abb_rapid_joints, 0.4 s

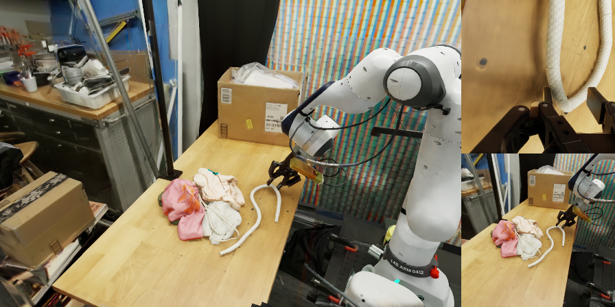R joints 1 5 -19 -145 78 152 -31, 491 -117 34, 49 30 -82, 70 43 57, 38. Camera 125 773 784, 46 -71 -54, -84 -54 0
MoveAbsJ [1.0,5.5,-19.1,-144.8,78.2,151.6,-30.8], vmax, fine, tool0;
g_MoveTo 38.0;

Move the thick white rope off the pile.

MoveAbsJ [1.1,4.6,-19.1,-145.3,77.2,152.0,-29.5], vmax, fine, tool0;
g_MoveTo 37.9;
